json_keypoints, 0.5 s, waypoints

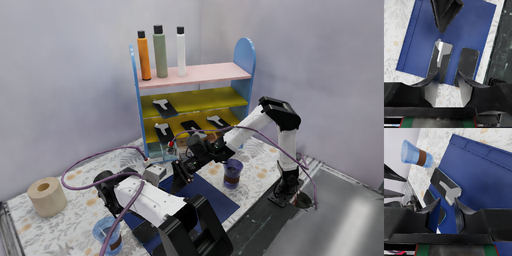R 278 90 86, 35 80 -48, 46 -59 -66, 29. L 221 212 140, 16 -73 -67, -97 -25 4, 39. Camera -201 457 750, 60 -59 -54, -70 -71 0
{"right": {"points": [235.4, -6.2, 143.9, 266.4, 104.8, 102.5, 289.1, 75.8, 70.4]}, "left": {"points": [201.6, 299.5, 219.6, 192.1, 204.8, 140.9, 249.5, 219.5, 138.5]}}

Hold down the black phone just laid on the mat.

{"right": {"points": [239.6, -16.8, 146.9, 277.4, 80.1, 82.8, 282.6, 46.8, 51.9]}, "left": {"points": [254.5, 271.3, 155.5, 226.8, 179.8, 77.2, 286.0, 181.9, 76.1]}}
